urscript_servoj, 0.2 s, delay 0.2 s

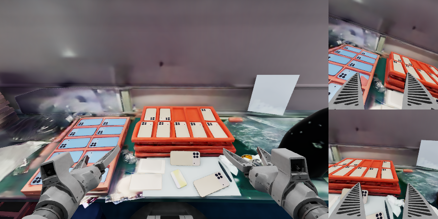R joints -142 4 12 -167 5 -25 9, 218 -268 272, 94 1 -35, 3 -100 3, 119. L joints 140 -18 -10 -167 -16 31 -12, 218 264 260, 93 1 -36, 12 -95 30, 119. Base. Camera -117 26 676, 84 0 -54, 0 -100 0
servoj([-2.4859, 0.0709, 0.2167, -2.9157, 0.0958, -0.4343, 0.1611]) # right
rq_move(2) # right
servoj([2.4423, -0.3084, -0.1702, -2.9089, -0.2794, 0.5350, -0.2012]) # left
rq_move(2) # left
set_base([0.000, 0.000, 0.0000])

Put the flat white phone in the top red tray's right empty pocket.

servoj([-2.3553, -0.0781, 0.5317, -2.7832, 0.2454, -0.4806, 0.4665]) # right
rq_move(14) # right
